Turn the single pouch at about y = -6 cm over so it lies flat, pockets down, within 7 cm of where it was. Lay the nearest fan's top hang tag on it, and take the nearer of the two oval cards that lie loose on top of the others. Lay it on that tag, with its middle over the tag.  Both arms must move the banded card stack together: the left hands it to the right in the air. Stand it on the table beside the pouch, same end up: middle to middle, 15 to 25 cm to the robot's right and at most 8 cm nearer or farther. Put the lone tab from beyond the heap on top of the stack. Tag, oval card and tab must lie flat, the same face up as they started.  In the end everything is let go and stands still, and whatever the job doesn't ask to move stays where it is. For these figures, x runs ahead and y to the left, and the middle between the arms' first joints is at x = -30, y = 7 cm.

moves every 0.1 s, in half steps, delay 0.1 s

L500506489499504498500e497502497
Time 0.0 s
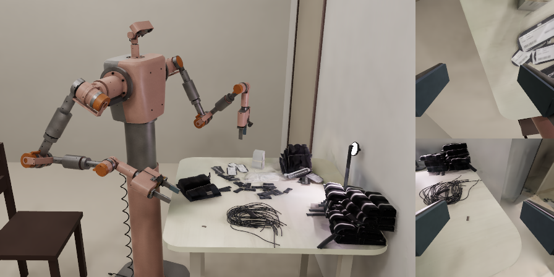C520 R468687601587536466464500407078e323663645 L556690788497600502466501406078e502669815

L504518460499510492500e488508492
L500536416497522486500e476516483
L490550373492534479500e464522478
L473556335486544475500e452526471
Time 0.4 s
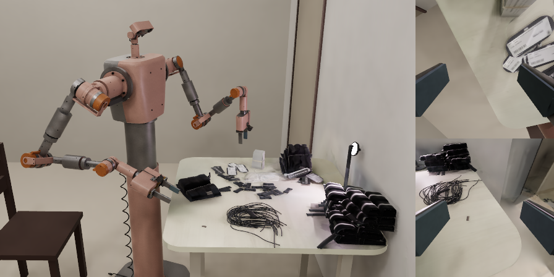C520 R468687601587536466464500407078e323663645 L556697772506600498452502412078e498671812

L448554304482552475500e444528466
L418544281475556473500e439528463
L392526274468558474500e434526463
L369506280467556476500e434522463
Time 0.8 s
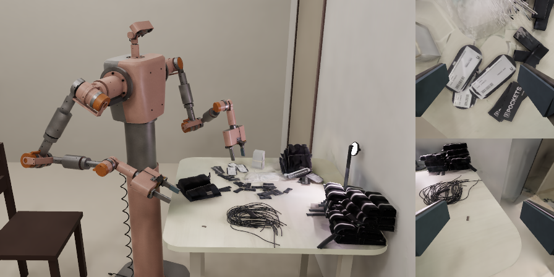C520 R468687601587536466464500407078e323663645 L541706729520595475422500438078e487676806

L359486299467550481500e441516465
L363474332468542484500e448512471
L386470377472532489500e458510480
L430478428483518494500e474506488
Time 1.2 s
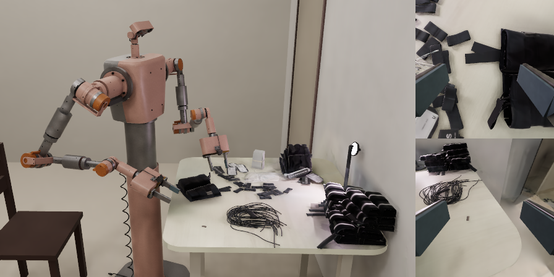C520 R468687601587536466464500407078e323663645 L513701694518584449406499465078e477679800

L475490473494506496500e492502495
L500498496
L506500500
L506500500
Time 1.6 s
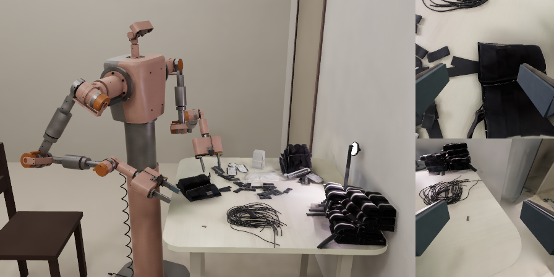C520 R468687601587536466464500407078e323663645 L510700691518582446405500468078e474680799

L506500500
L507500502
L504500500
hold
R502502506502500499500e500500500
R508508521509498495500e499498496
R516514541518498487500e495498493
R520524563529496480500e494496490
R521530582536494477500e493496488
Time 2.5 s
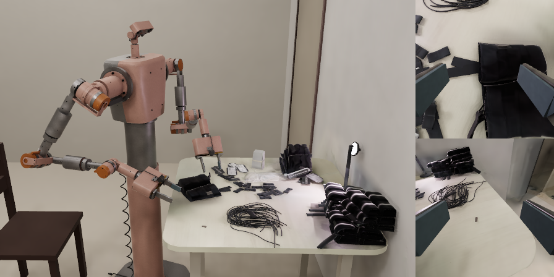C520 R472690610591531473466519408078e322663643 L510700691518582446405500468078e474680799

R516536599545494476500e492494484
R507540613550492474500e491494482
R496542624555492475500e488492479
R480544627562492476500e488492481
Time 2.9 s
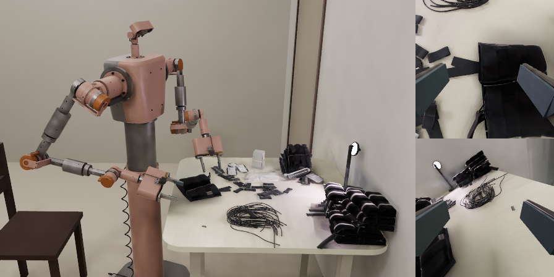C520 R472697633597521487477559423078e319661640 L510700691518582446405500468078e474680799

R466544629562490478500e488490479
R452542626557488482500e489490476
R438538618561490485500e489490476
R428532607560490488500e489490476
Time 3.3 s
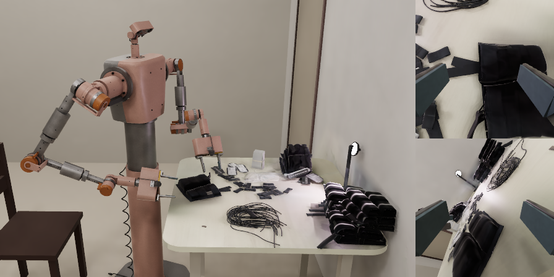C520 R464703655599511499490587452078e317659636 L510700691518582446405500468078e474680799

R421530597554490490500e489490476
R420524582548490492500e492492479
R423518568543490494500e493492481
R434512551535492495500e494494485
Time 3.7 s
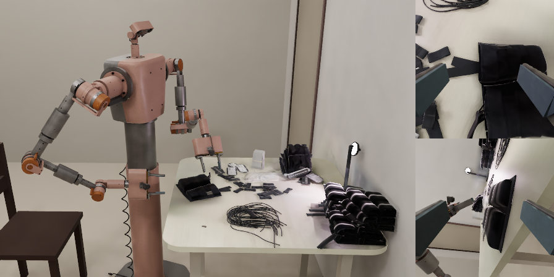C520 R448707671600503508498599487078e316658632 L510700691518582446405500468078e474680799

R450510536525494497500e496496489
R469506520515498499500e498498494
R486504508e499500496
R497502503
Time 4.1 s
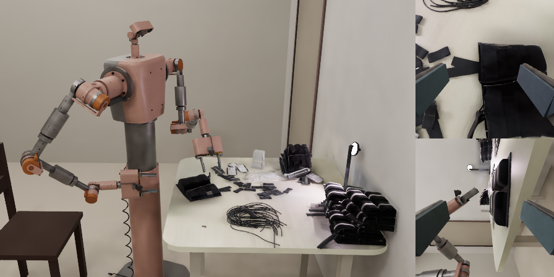C520 R441709676599500510500600499078e315657630 L510700691518582446405500468078e474680799

hold
hold
hold
L508510503500500500480
L513518506498500501480
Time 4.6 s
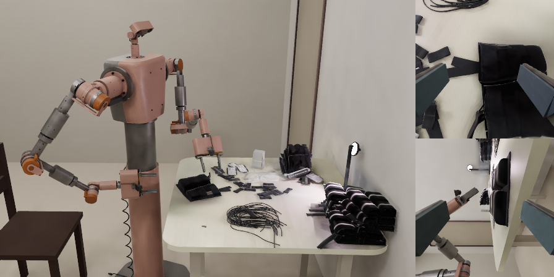C520 R441709676599500510500600499078e315657630 L510700691519582446405500468066e475680800

L511516506500500500493
L513516506500500500479e526496518
L515520505500500500480e530496523
L515516505502500499493
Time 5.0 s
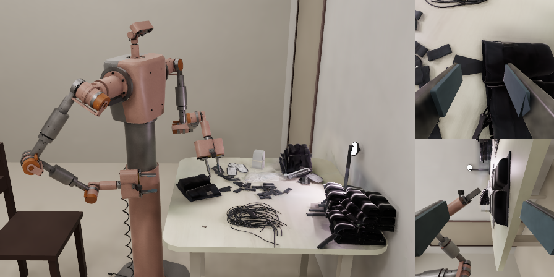C520 R441709676599500510500600499078e315657630 L513704692519582445406500467041e477680803

L513516506500500500479
L515520505500500500480
L511518506500500500492
L510518505500500500483
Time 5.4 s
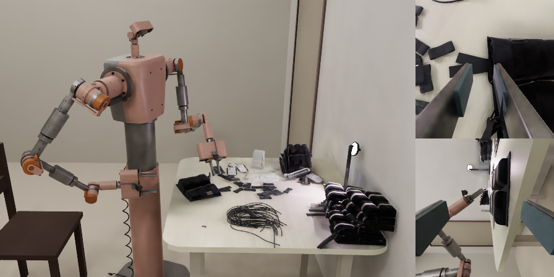C520 R441709676599500510500600499078e315657630 L516708693519582446406500467021e479680805

L510524505500500500484e512498515
L508518503e512498510
L503520503502500499496
L503524501
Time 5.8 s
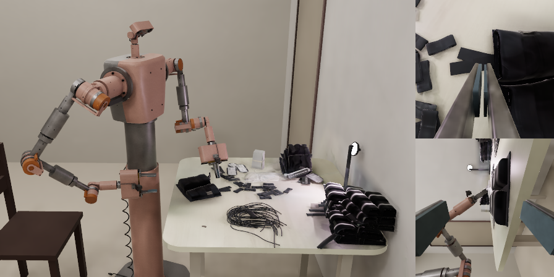C520 R441709676599500510500600499078e315657630 L517711693519582446406500467000e480680808

L501530502
L501530502
L493528498
L488526496
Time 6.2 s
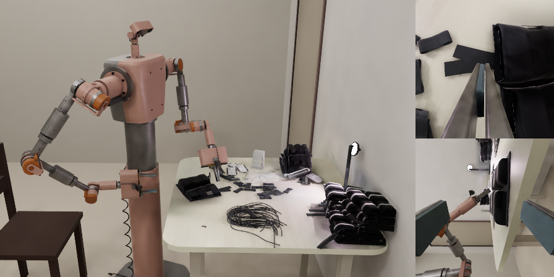C520 R441709676599500510500600499078e315657630 L517717693519582446406500467000e479680808

L483526494
L488518496
L483508494
L477502492
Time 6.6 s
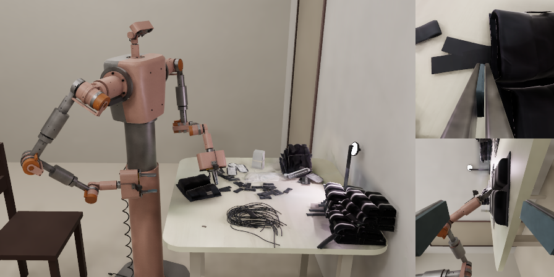C520 R441709676599500510500600499078e315657630 L515720692519582446406500467000e476681808

L470500488
L475500490
L476500492
L473500491
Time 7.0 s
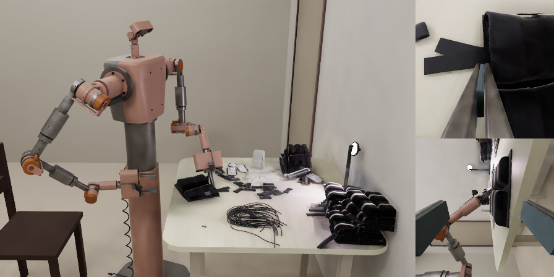C520 R441709676599500510500600499078e315657630 L510720690520582446406500467000e473681807

L470500488
L475500490
L476500492
L473502491
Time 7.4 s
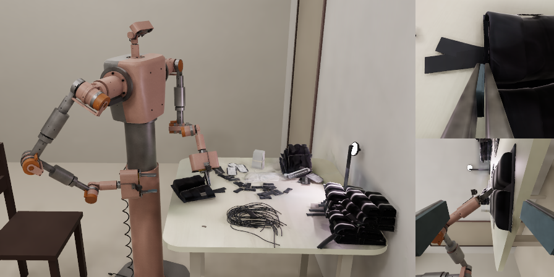C520 R441709676599500510500600499078e315657630 L504720688520582446406500467000e469682805

L470502488e470504488
L475500490e470504488
L473500491
L473500491
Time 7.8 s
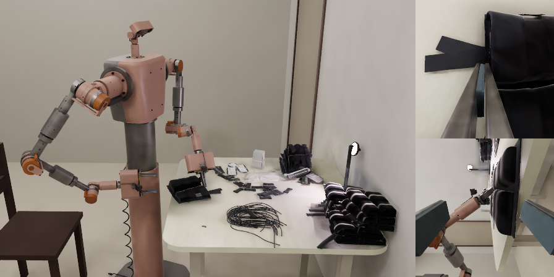C520 R441709676599500510500600499078e315657630 L500720686520582446406501467000e465683803

L470500490
L476500492
L475500490
L472500489
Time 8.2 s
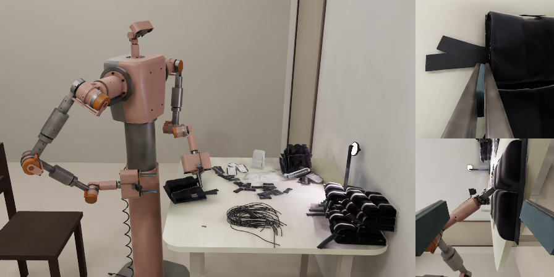C520 R441709676599500510500600499078e315657630 L495720685520582446406500467000e462683802

L470502490
L480500493
L490500497e483500496
Le486500497
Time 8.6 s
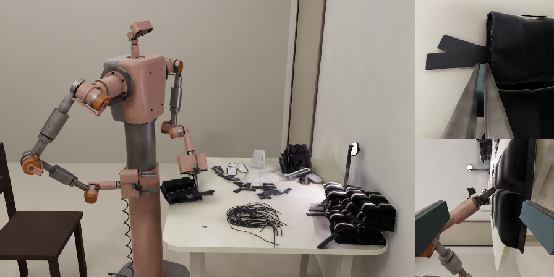C520 R441709676599500510500600499078e315657630 L491720683519582445405500467000e460683800

L503472501
L508442503
L512428508498500501514
L515428516498500501514
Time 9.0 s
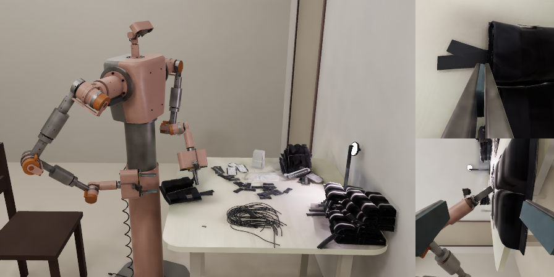C520 R441709676599500510500600499078e315657630 L492710685519582446406500467010e460682798

L513436523500500500525
L513442523500500500519
L510450522500500500522
L510452522500500500516
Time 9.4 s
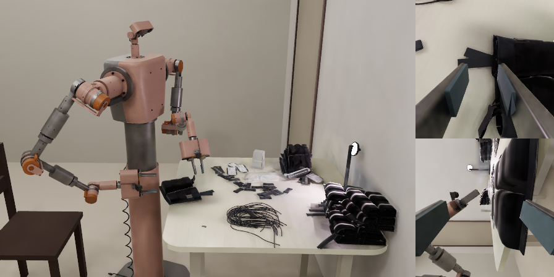C520 R441709676599500510500600499078e315657630 L494700689519582446406500467044e462682797

L507472512e522498502
L503490503e519498505
hold
hold
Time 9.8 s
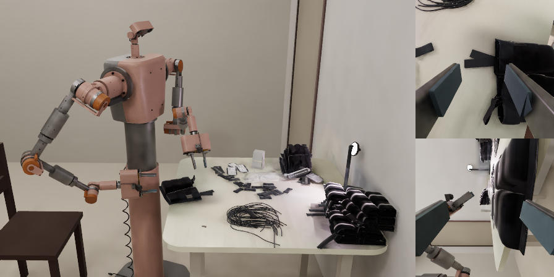C520 R441709676599500510500600499078e315657630 L495696690519582446406500467049e465682799

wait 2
L514524531503498503500e503506525
L553574610516494509500e511514579
L596616701528488513500e520516636
L617616755533484513500e523506667
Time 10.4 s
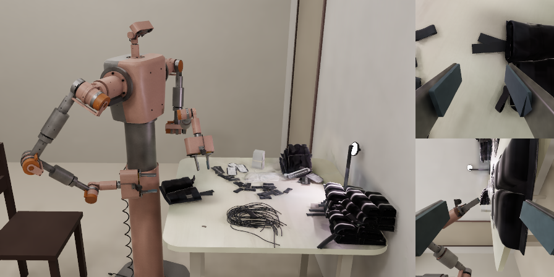C520 R441709676599500510500600499078e315657630 L504709710516588455407498464049e467682811

L605582747530484510500e520494659
L570542672519488504500e514488608
L531514576509496501500e504494550
L507502519
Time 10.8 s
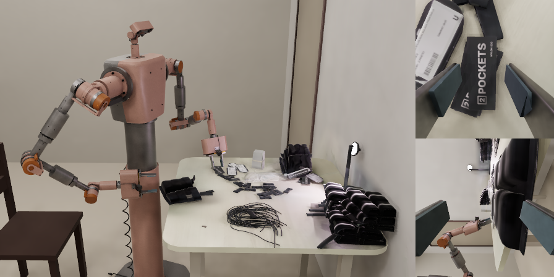C520 R441709676599500510500600499078e315657630 L519720746515594470410500457049e470682833

hold
hold
hold
R508524503
R516548507
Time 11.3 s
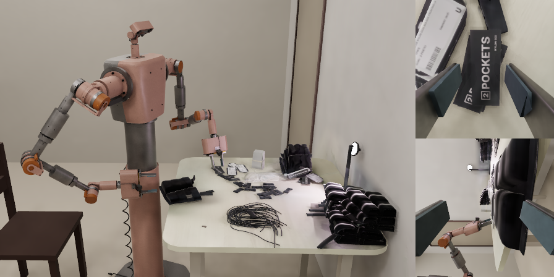C520 R441710676600500510500600499078e317658631 L519720746514594470410500457049e470682834

R526554512
R534548511500498500500
R544528509
R548512507
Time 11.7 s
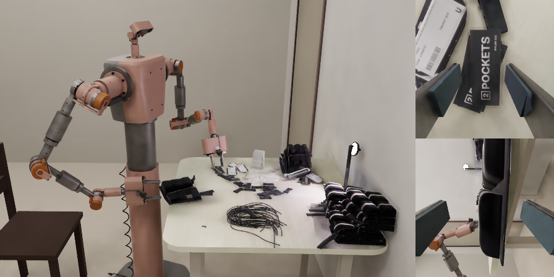C520 R449720678599501511500600499078e324665633 L519720746514594470410500457049e470682834

R547502506
R545500506
R527500503
R509498501
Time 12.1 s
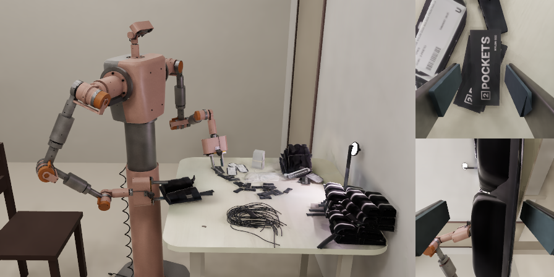C520 R456720679599500511500600500078e328668635 L519720746514594470410500457049e470682834

R502500499500500500460
R500500500500500500460
R500500500500500500460
R500500500500500500472
